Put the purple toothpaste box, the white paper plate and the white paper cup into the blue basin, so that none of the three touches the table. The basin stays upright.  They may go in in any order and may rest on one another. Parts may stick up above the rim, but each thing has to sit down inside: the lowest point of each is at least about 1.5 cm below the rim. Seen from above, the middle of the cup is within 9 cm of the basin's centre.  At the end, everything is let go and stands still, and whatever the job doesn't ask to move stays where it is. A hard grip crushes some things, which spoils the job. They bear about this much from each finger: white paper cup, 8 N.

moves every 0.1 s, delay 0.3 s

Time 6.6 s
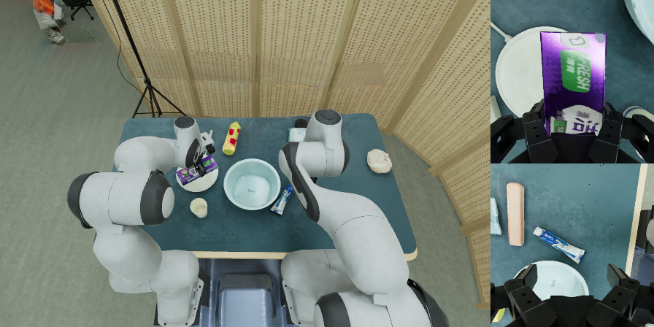C560 R549726366499600499501499400085e553639249 L447762397495600497555500416058e430635304

L585490479495500507490
L585502481495500507490
L581511485495500508490
L576517489495500508490
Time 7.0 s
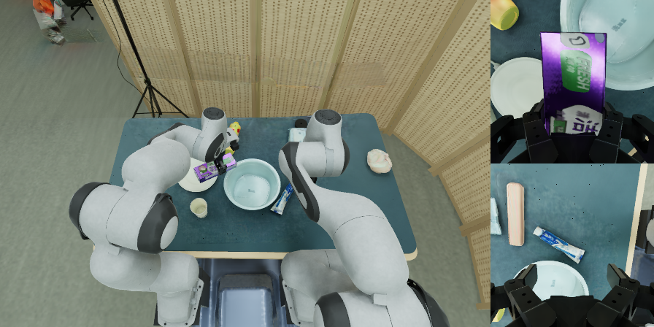C560 R549726366499600499501499400085e553639249 L472754389491599494552500414058e435634299

L560518495496499508490
L547516500497498507490
L526510505498498506490
L512504508499497505490
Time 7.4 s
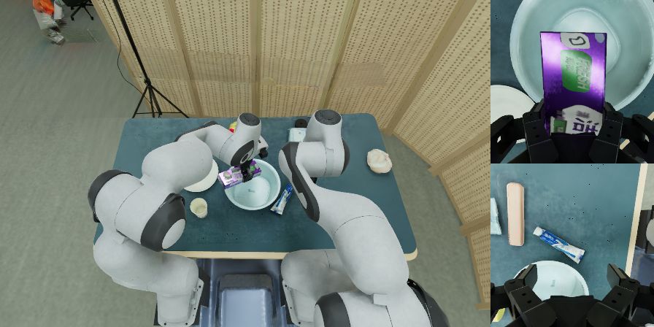C560 R549726366499600499501499400085e553639249 L493757383487599491549499413058e439636304

L502500509500497505490
L498497508501498505490
L497496507501498505490
L497496506501498505490
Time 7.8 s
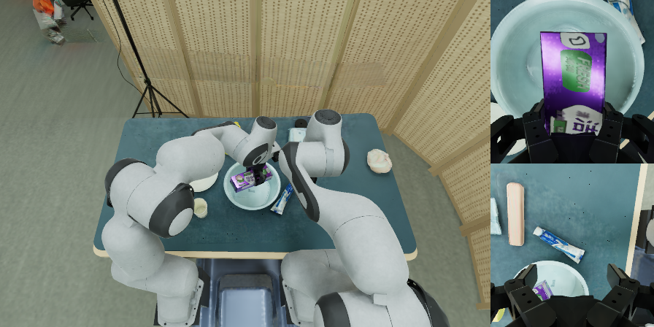C560 R549726366499600499501499400085e553639249 L500761383486598488549497413058e442638310

L499497505501498504490
L500499504501499503490
L501501501
hold
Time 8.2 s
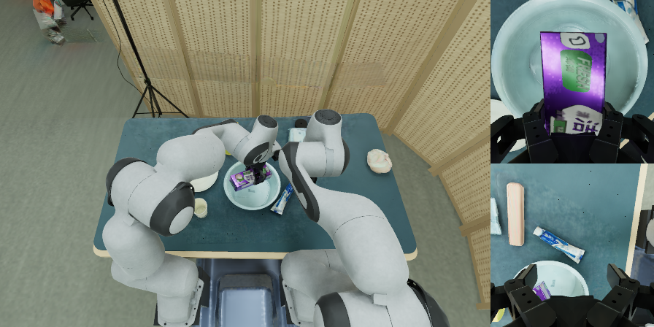C560 R549726366499600499501499400085e553639249 L499760384483598489550499414058e442639311

hold
hold
hold
hold
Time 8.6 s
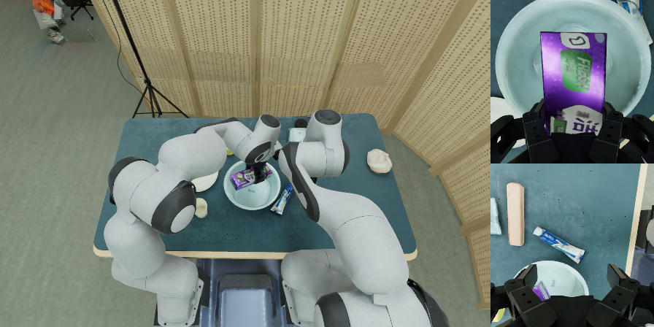C560 R549726366499600499501499400085e553639249 L500760384482598489551500414058e443639312

hold
L500518500
L501537501
L501554500
L503566500
L503565499
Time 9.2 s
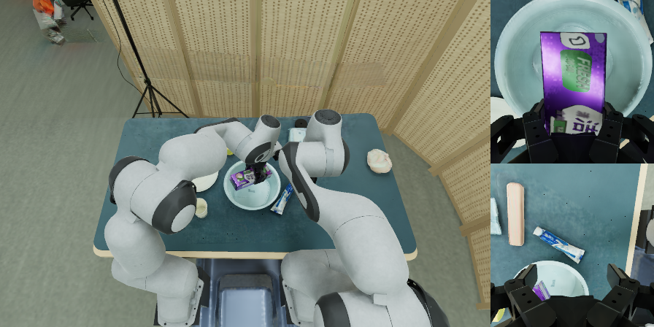C560 R549726366499600499501499400085e553639249 L499764385480597490551501414058e444641316

L503558499
L504544500
L504532500
L504517501501499497490
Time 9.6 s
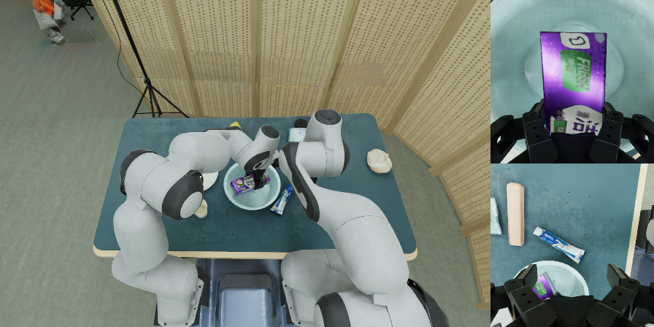C560 R549726366499600499501499400085e553639249 L499781384480597488550500414058e446645323

L504508502502499497490
L504502502502500498490
L504501502
L504501502502500498525
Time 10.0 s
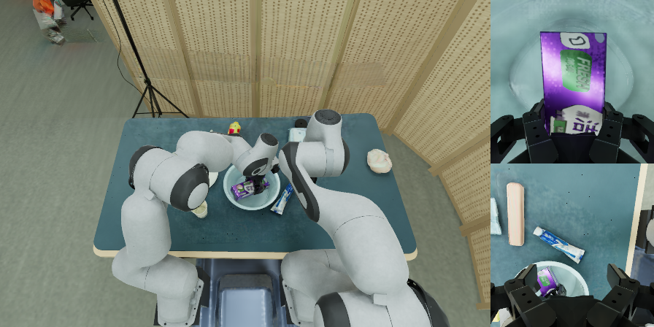C560 R549726366499600499501499400085e553639249 L499787384480597488551499414058e447648328

L504501502502499498525
L503501501501499498525
L501501500501500499518
L500501499500500499510
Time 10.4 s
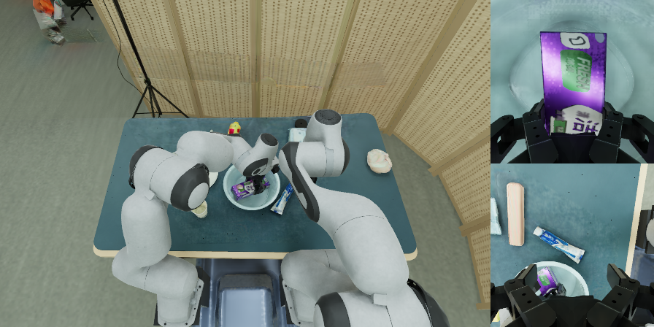C560 R549726366499600499501499400085e553639249 L500787385481598489551500414069e447649328

L499501498
L498501498
L498501497
L498501497
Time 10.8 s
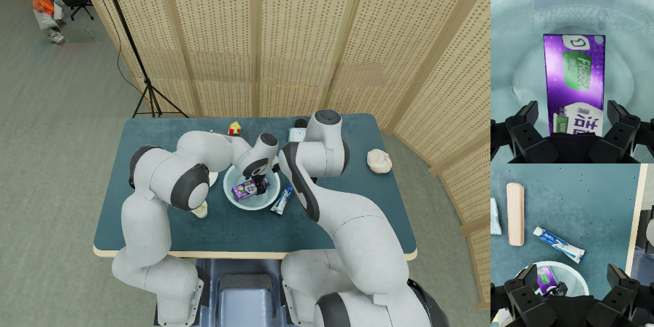C560 R549726366499600499501499400085e553639249 L500787385482598489551500414083e447649328

L499500498
hold
hold
hold
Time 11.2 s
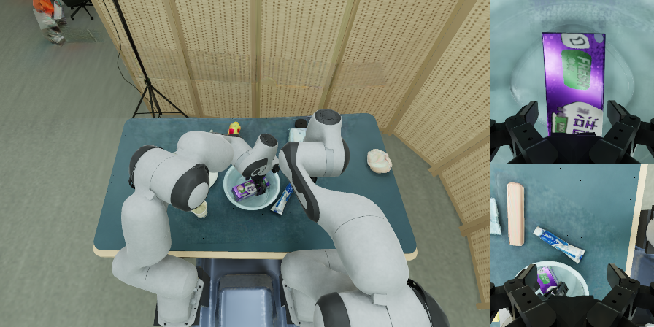C560 R549726366499600499501499400085e553639249 L500788384482598489551500414083e447649328

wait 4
L500481500
L500465500
L494445500500498499500
L486430499499496499500
L461440501499487495491
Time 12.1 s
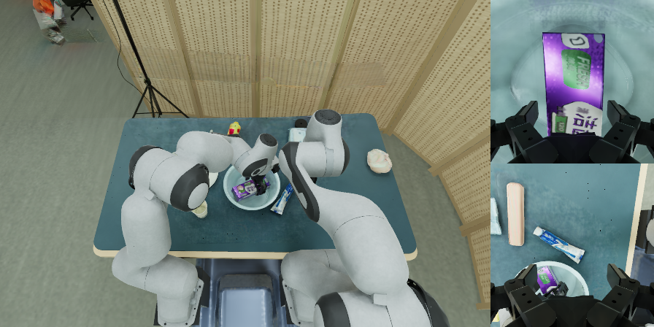C560 R549726366499600499501499400085e553639249 L500786385483598490552500414083e446647325

L437456503499478491491
L416475504499471488486
L406488506499467487492
L407494507500466486488
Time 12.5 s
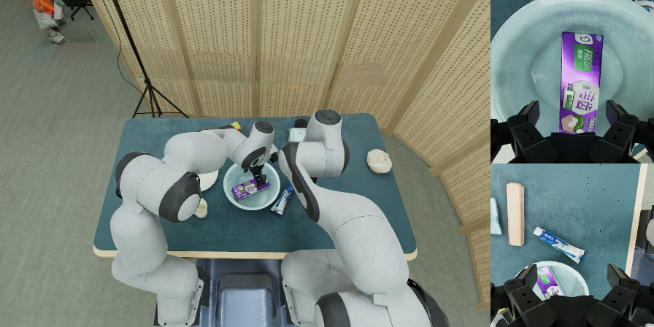C560 R549726366499600499501499400085e553639249 L495768388490599489561497421074e442641316

L412496506501466485493
L418498506501466485488
L420499507501466485493
L421504508501466485487
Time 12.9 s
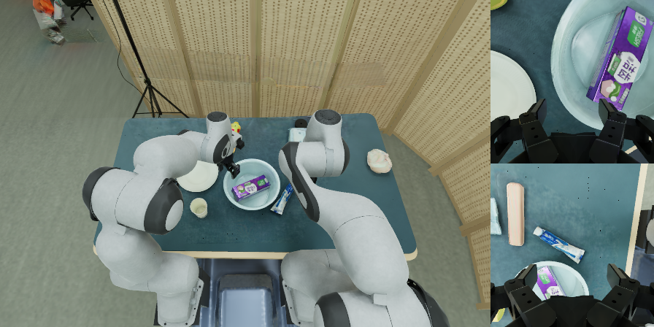C560 R549726366499600499501499400085e553639249 L466765392509599487585486448059e433636306

L422509510501466485492
L424517511501466484487
L425525513501466484492
L431534514500467485485
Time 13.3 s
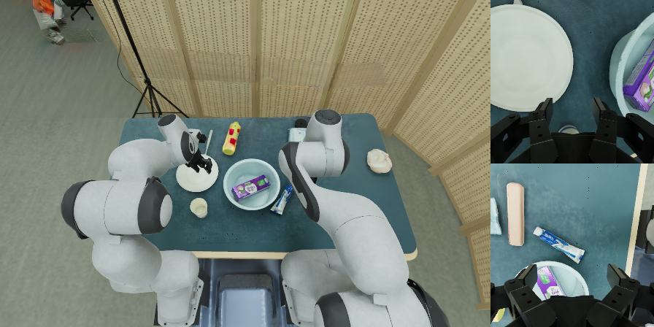C560 R549726366499600499501499400085e553639249 L437765395530595498594470487042e426635303

L436541515499469486490
L451539515499476488494
L463534517499482490500
L480524517500490494500
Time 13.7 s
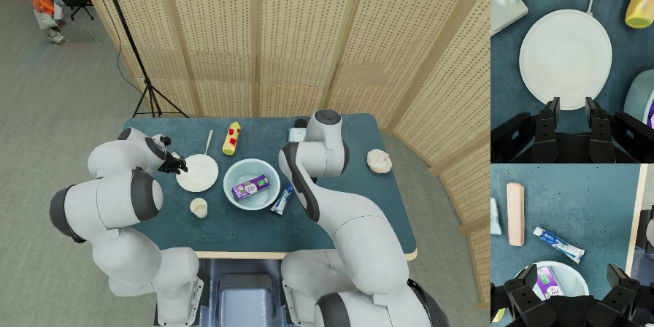C560 R549726366499600499501499400085e553639249 L417771396542590511589457517026e421636307

L493515515500496496500
L500508513
L503504511
L503503510
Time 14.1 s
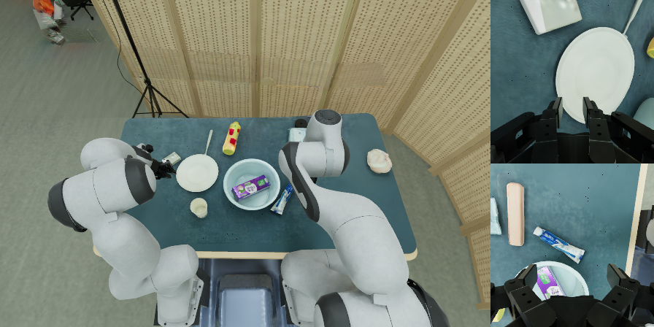C560 R549726366499600499501499400085e553639249 L407778397546587518581451531026e416639314

L503504509
L504504507
L504504505
L504503503
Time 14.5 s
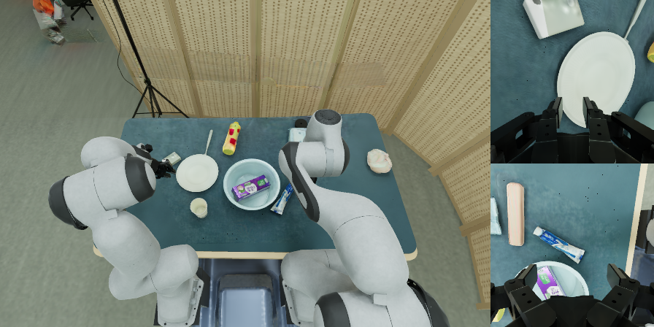C560 R549726366499600499501499400085e553639249 L407779399546587518581451531026e416640316

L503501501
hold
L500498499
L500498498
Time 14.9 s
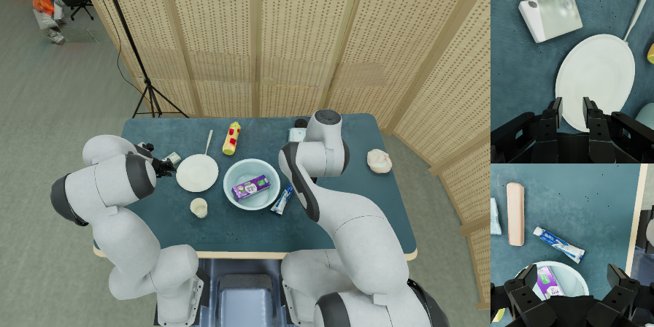C560 R549726366499600499501499400085e553639249 L408780400547587517581450531026e415640317

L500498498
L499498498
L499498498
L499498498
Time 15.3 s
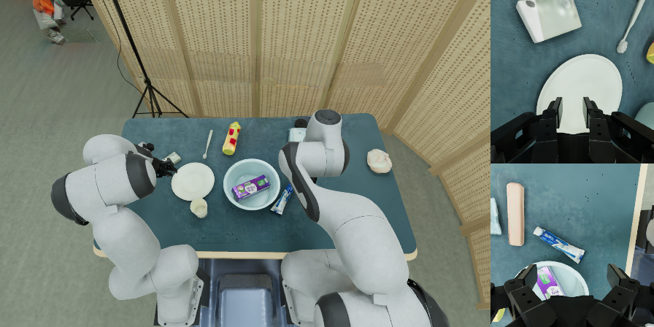C560 R549726366499600499501499400085e553639249 L408780401547586517581450530026e415641318

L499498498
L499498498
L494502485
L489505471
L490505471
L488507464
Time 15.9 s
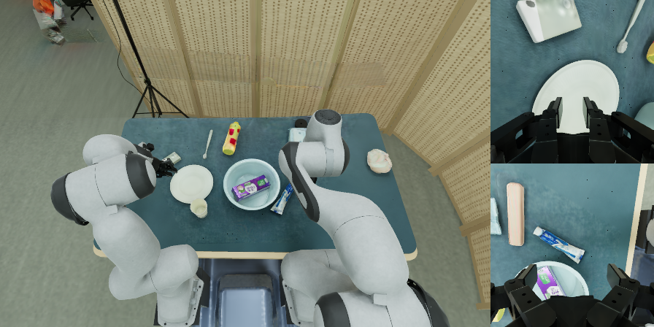C560 R549726366499600499501499400085e553639249 L407780400547586517581450530026e415641317

L489507462
L492506468
L494510476
L497513484
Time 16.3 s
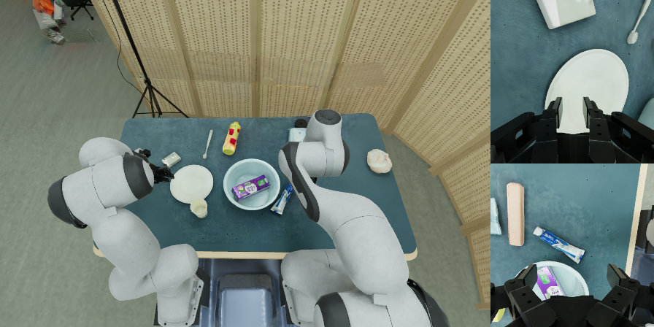C560 R549726366499600499501499400085e553639249 L403783391548586517581449531026e414640316

L499518491
L499521494
L497520497
L496522498499500503500
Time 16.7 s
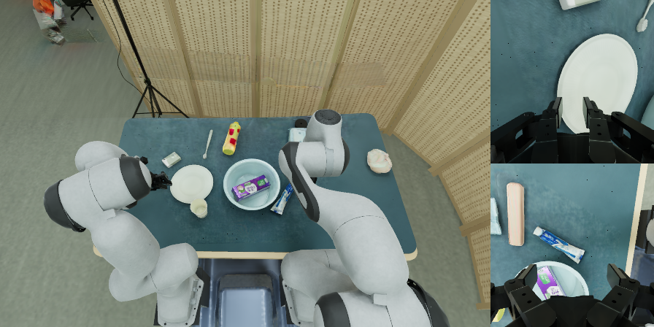C560 R549726366499600499501499400085e553639249 L403785386549585518580448530026e413640315

L496521500499500503500
L497520501499500503500
L497519503500500503500
L499516505500500503500
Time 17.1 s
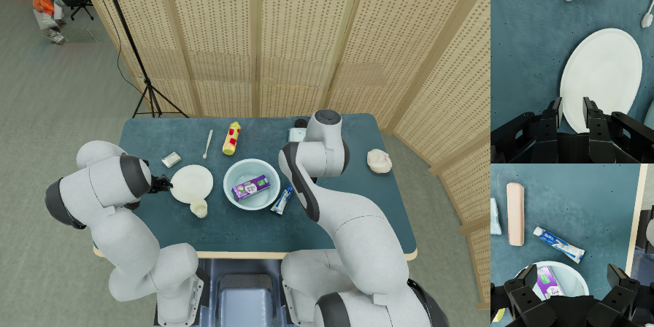C560 R549726366499600499501499400085e553639249 L403788385549585518580448530026e413641317

L501514506500500503500
L502512506499500503500
L503512507499500503500
L501511506499499503500
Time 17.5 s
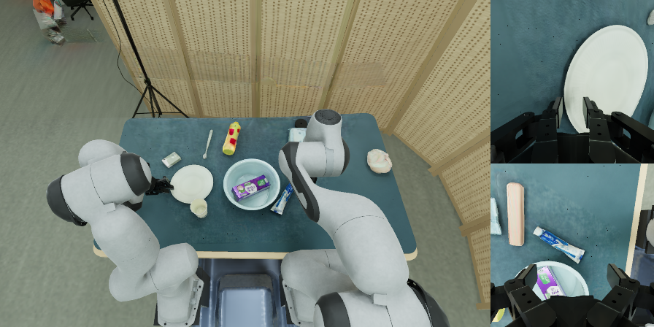C560 R549726366499600499501499400085e553639249 L404791384549585518580448530026e412642319

L499510505499499503500
L498510504499499503500
L497509504499500503500
L497509504499500503500
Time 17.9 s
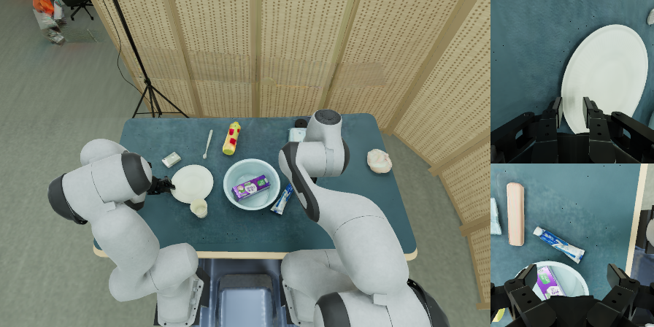C560 R549726366499600499501499400085e553639249 L405792385549585518580447530026e412642319

L497509504499500503500
L498508503499500503500
L500506502
L500503502
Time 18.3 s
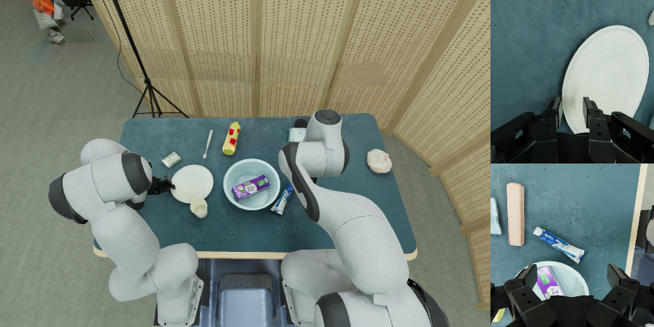C560 R549726366499600499501499400085e553639249 L404793385548586518580449530026e412643320

hold
L500500500
hold
hold
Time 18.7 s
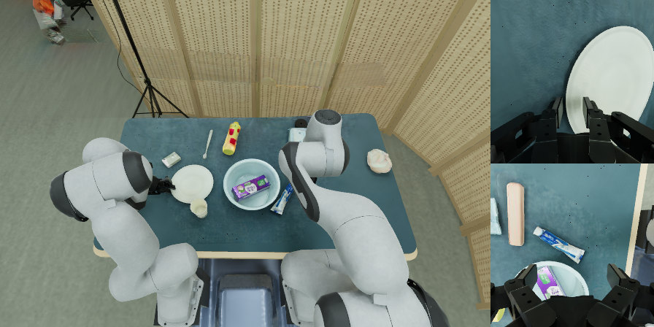C560 R549726366499600499501499400085e553639249 L404794386547586517581450530026e412643321

hold
L500500500500500500474
L500500500500500500474
L500500500500500500477
L500499500500500500486
L500499500500500500490
L500499499500500500490
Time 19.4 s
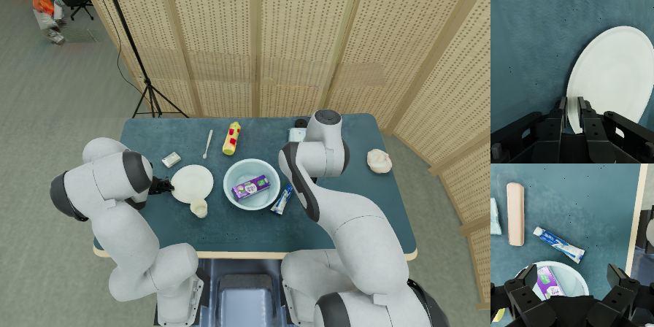C560 R549726366499600499501499400085e553639249 L404794386547587517581450530010e412643321

L500500499500500500490
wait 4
L497487499
L495475498
L494448498504500487490
L495424496508499475490
L494406494510500470491
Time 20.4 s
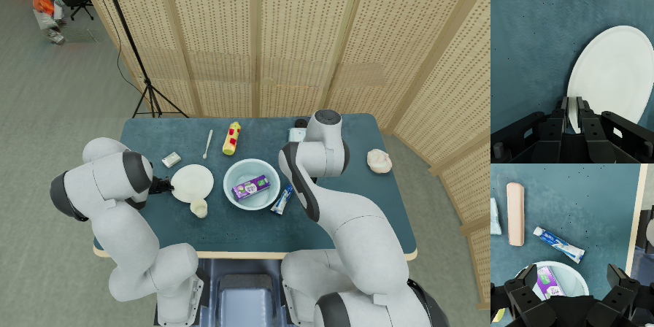C560 R549726366499600499501499400085e553639249 L404792387548586518581449529009e412642318

L491398492510501472494
L502400490507505481500
L517404490504507489500
L547426489501508493500
